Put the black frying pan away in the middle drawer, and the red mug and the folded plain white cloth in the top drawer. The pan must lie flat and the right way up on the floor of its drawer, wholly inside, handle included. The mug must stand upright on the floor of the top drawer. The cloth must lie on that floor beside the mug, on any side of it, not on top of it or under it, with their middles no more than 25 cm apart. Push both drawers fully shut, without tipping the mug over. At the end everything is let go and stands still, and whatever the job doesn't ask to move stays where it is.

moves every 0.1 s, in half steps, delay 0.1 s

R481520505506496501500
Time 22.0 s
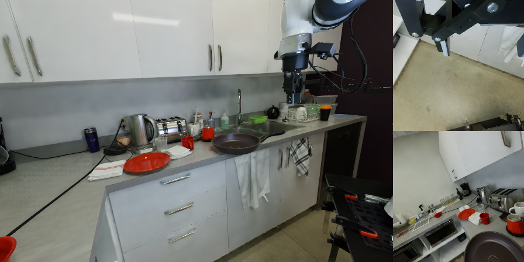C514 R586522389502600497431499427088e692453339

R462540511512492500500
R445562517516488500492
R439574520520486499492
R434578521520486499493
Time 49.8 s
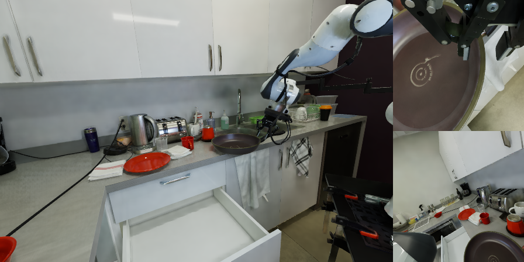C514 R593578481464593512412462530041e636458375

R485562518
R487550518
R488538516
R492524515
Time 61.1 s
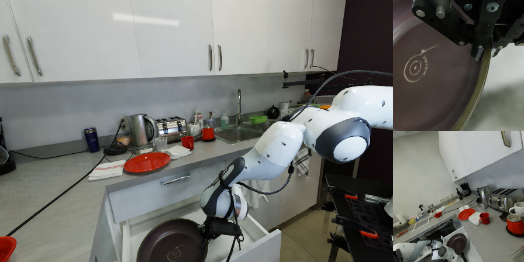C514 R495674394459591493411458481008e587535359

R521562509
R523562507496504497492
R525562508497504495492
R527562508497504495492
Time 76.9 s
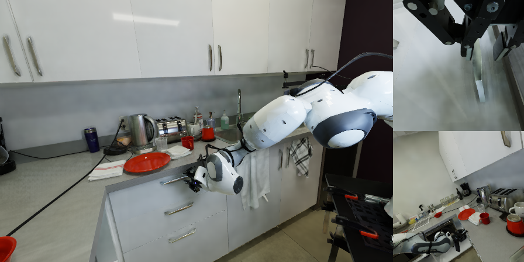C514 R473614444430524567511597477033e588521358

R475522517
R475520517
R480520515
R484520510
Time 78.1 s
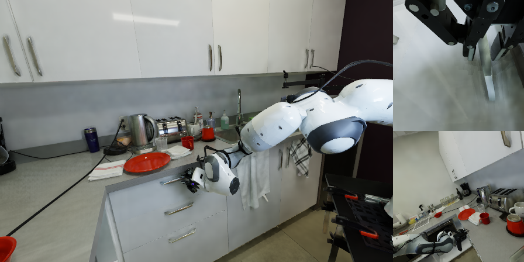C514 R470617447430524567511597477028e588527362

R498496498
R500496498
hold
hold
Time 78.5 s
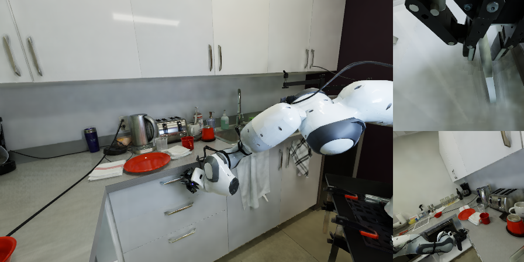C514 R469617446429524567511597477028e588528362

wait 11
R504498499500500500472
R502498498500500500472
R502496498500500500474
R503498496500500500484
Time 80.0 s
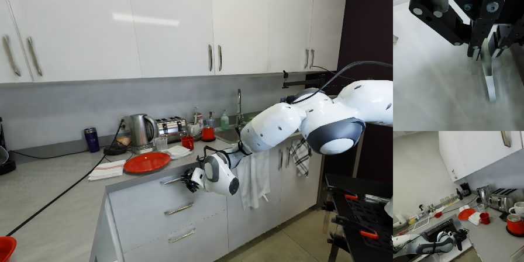C514 R470617447430524567511597477015e588527362

R503502494500500500487
R503502492500500500487
R506502485500500500487
R509502479
R520502456
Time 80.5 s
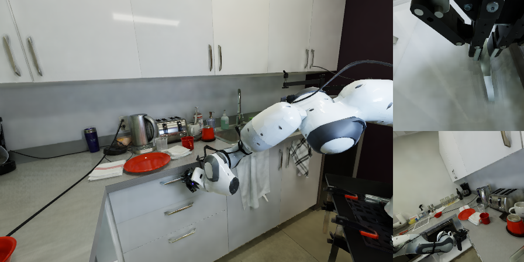C514 R470617446430524567511597477014e588526361

R529502433
R538502412
R546502399
R549502392
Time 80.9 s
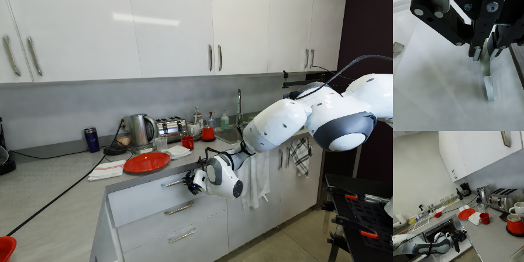C514 R473617439430524567512597477014e588522356

R538502412
R538500414
R538500414e515456450
R539500410e517454450
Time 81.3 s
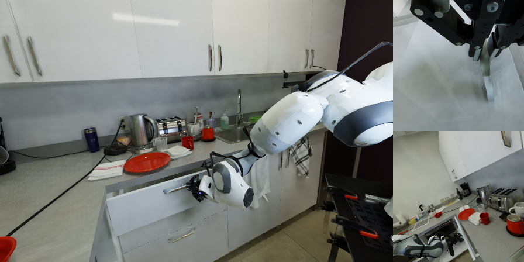C514 R478617428430524567512597477014e589516346

R533500426
R535500422
R536500418
R539500410
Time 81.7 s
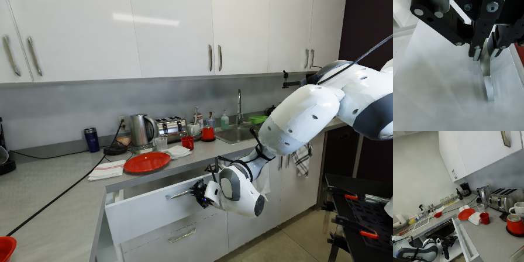C514 R484617415430524567512597477014e591510339

R533500426
R533500422
R535500420
R538500414
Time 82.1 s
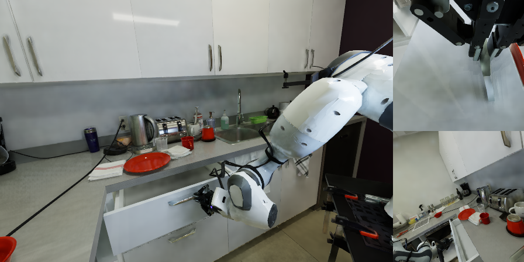C514 R489617404430524567512597477014e594506332

R530500429e517470478
R533500424e519470480
R533500422
R536500416
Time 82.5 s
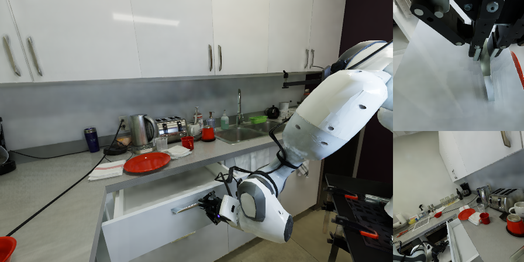C514 R494617393429524567511597477014e597502327

R530498431
R531498425
R533498424
R536498418
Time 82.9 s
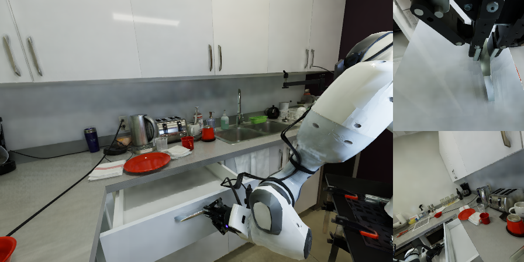C514 R499617382429524566511597477014e600499323

R527498433
R530498429
R528498431
R527498433
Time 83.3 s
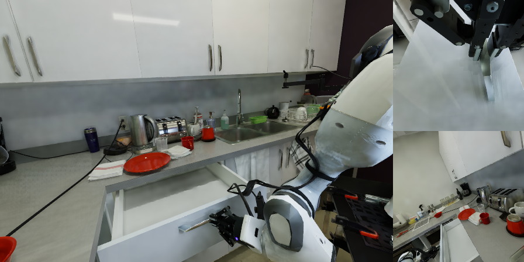C514 R504617370429524566512597477014e604496318

R525498439e514488490
R518498456e509490495
R513498465
R508498475
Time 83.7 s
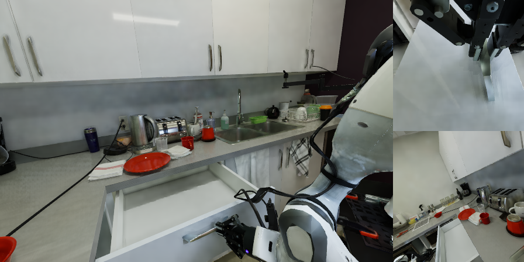C514 R509617361429525566512597477014e606494316

R507498479
R504498482
R504498482
R504498482
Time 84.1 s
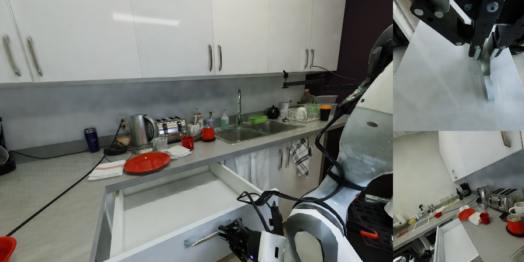C514 R510617358429525566512596477014e607493315

R504498482
R504498482
R502498488
R501498494
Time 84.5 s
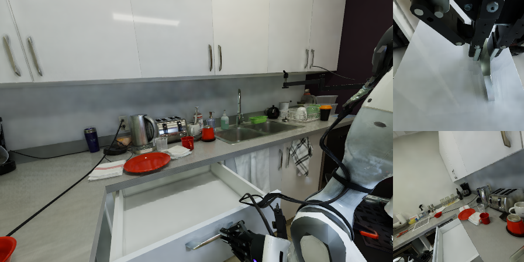C514 R511617355429525566512596477014e608493314

hold
R496498501
R496498501
R496498501
R496498501
R496498501
R496498501502502502524
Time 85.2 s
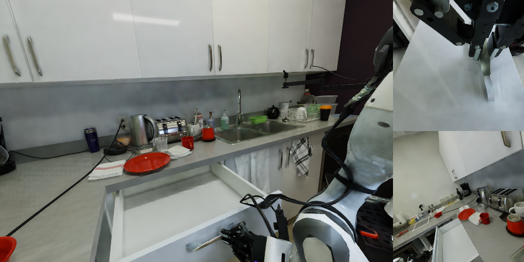C514 R512617354429525566512596477014e608493314

R496498501502502502524
R495498503502502502524
R491494505502500502515
R489494509501500504506
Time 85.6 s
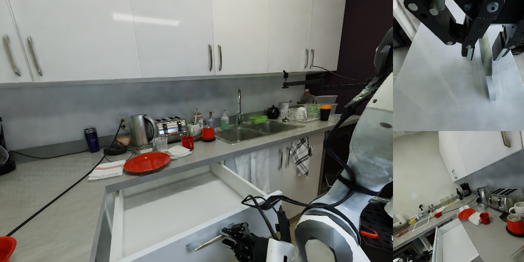C514 R513618353430525567512596477035e608493313

R489494507
R489496507
R489500505
R490500501
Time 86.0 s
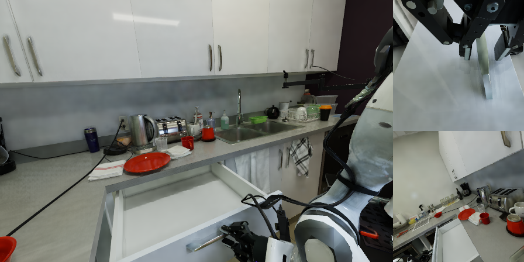C514 R512617354430524567511597478037e608493314

R492502499
R494504497
R496506497
R512492484
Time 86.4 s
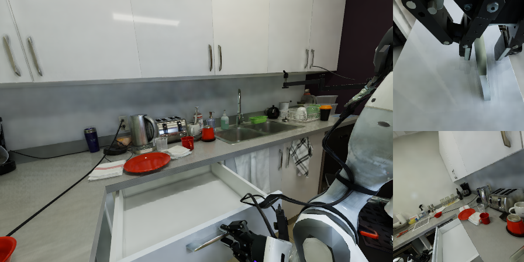C514 R512616355430523567511597478037e608493314

R529480468496500499500
R537452465487506504500
R547426468479514507500
R546402488468522512500
R544388506460528513500
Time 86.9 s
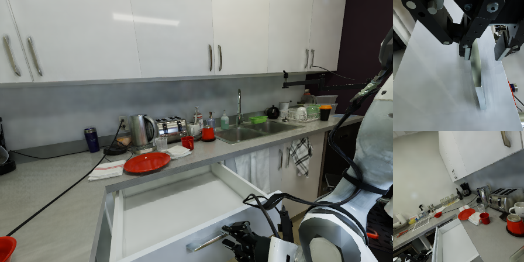C514 R513612350431525568507596473037e611489314

R539388526454530514500
R537392539452532513500
R533402565451532515500
R531410583451532515500
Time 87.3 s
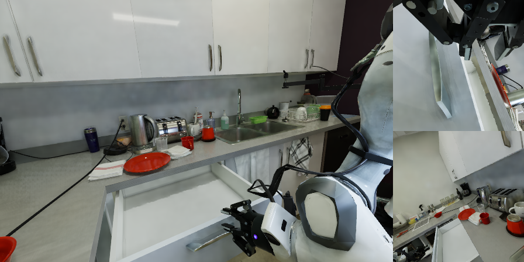C514 R513597353438532571494589455037e617476322

R530430591458528514500
R528446593464524513500
R526460588470520514500
R524474560476514511500
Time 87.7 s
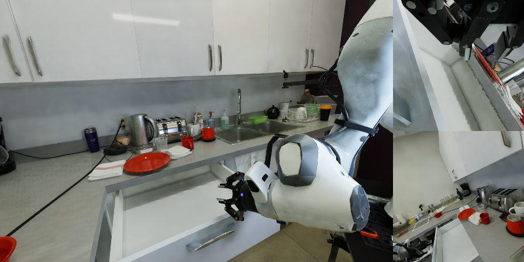C514 R513586368445540573479578441037e621467332

R518478559481510509500
R514478562480510511500
R510476574480510511500
R510480560483508510500
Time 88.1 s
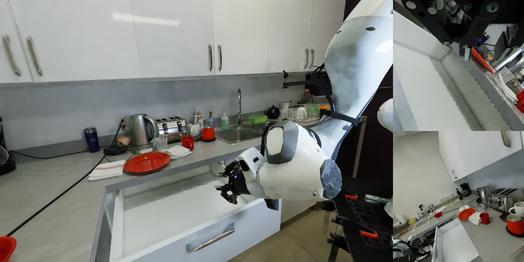C514 R513583379448543574470571437037e623465338

R507478564483508510500
R505476563482508512500
R500472573482510514500
R500476559484508512500e514486542
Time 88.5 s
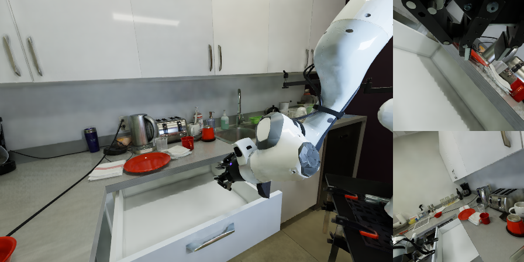C514 R513580391450545574462565434037e623463343

R496474560484508512500e512488542
R493474562484508514500
R492472570482508514500
R493476553484506512500
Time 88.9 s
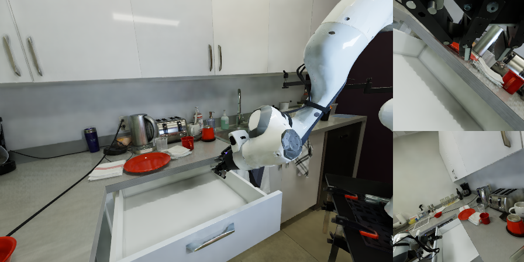C514 R512577403452547574454559433037e623463348

R492476559484506512500
R491474563484508514500
R490474571484510514500
R492478557486506512500
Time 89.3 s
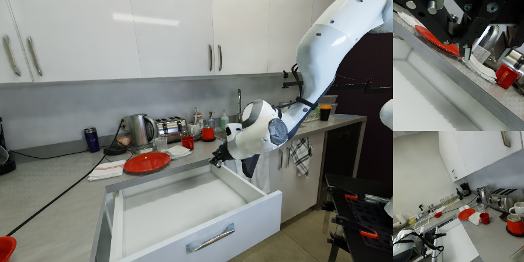C514 R511574415453549573447551432037e623462352

R489480561486508512500
R487482565486508512500
R484482574484510514500
R484488560486508512500
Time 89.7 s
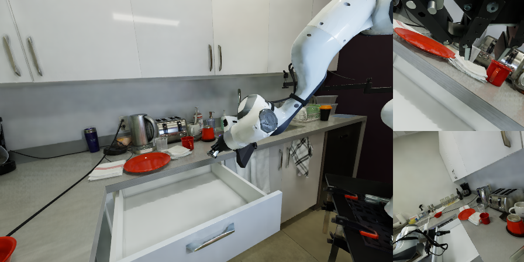C514 R511570426454551573441544432037e623463356

R483490564484508512500
R481492566484510512500
R479488576482512514500
R481492562486510510500
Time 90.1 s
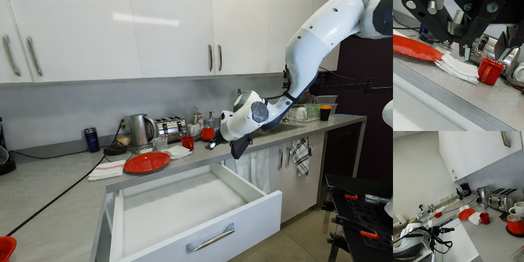C514 R510567437455553572435536433037e622464360

R479492564486508510500
R477492567486508510500
R475488577484510512500e478524541
R477492563487508508500e483522538
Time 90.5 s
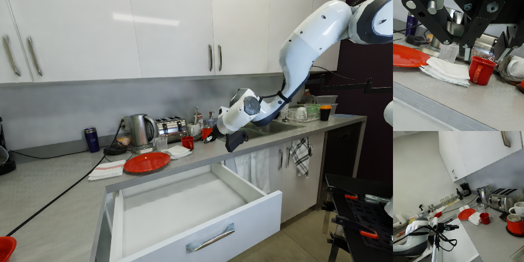C514 R508564449456555571428527436037e619466365

R477492567487506508500
R472494569487506508500
R469492576486506510500
R469496560491504509500
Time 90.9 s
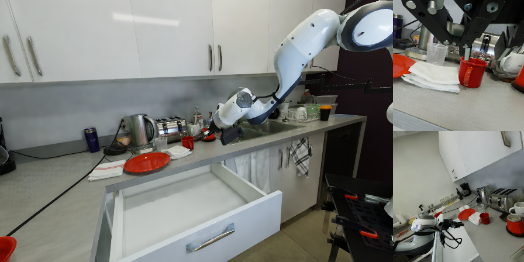C514 R507562461458557571423518439037e618469371

R467500564491504507500
R462502567491504507500
R459502577489504509500
R463502565491502507500
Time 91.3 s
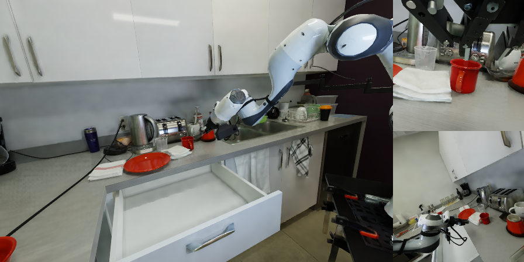C514 R505560472459559570419512443037e615473377

R460506569493500507500
R456508573493500507500
R451510580493502507500
R455510564493500505500
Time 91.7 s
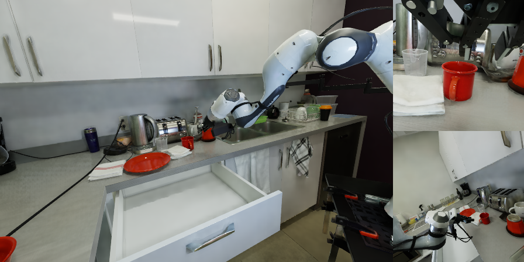C514 R502560483459560568417506445037e614478384

R452518568495500503500
R450520566497500504500
R448522566
R451522560498502502500
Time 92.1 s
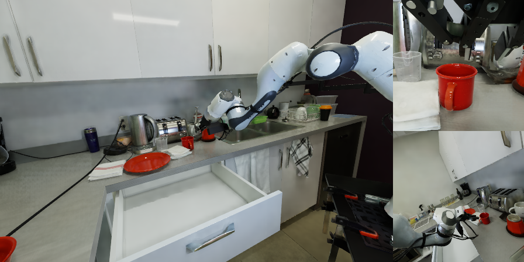C514 R498562494458561567416502446037e612486393

R459518547
R463514537
R466512530
R468512524
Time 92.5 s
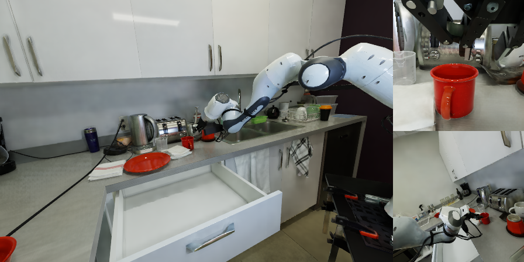C514 R494565501458561567415500447037e611494399

R471512520
R473512518
R475510517
R477510517
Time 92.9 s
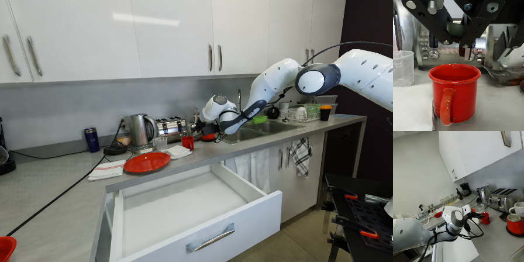C514 R491566504458561567415500447037e610499401

R480510515
R483508510
R485506506
R486504500
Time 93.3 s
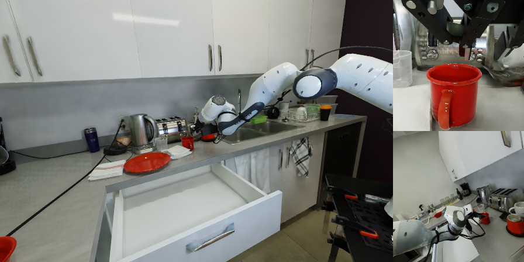C514 R490567506458561567415500447037e609502403

R488504498
R490504497
R490504497
R492504497
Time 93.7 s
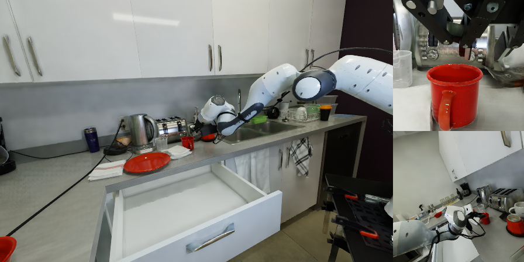C514 R489567507458561567415500447037e609504403

R494502497
hold
hold
hold
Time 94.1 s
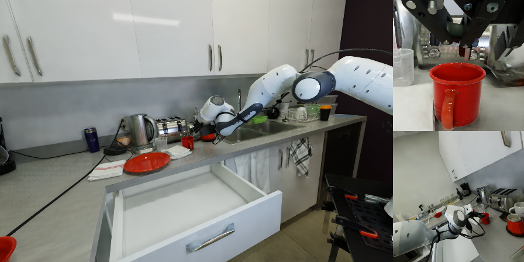C514 R488568506458562567416501446037e609505403

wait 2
R495516509500504500500
R487534518500508500500
R480548526500508500500
R474556529502508502500
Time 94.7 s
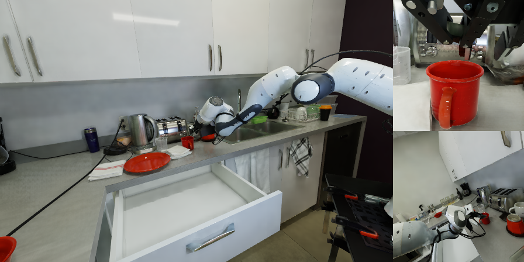C514 R489570508460562567414501449037e608508403

R472554526
R474548527
R477538523
R481528522
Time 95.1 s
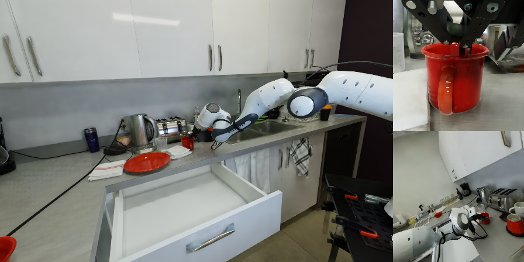C514 R486579511462563568413501451037e606520405

R485514518
R492510513
R495508507
R497506504
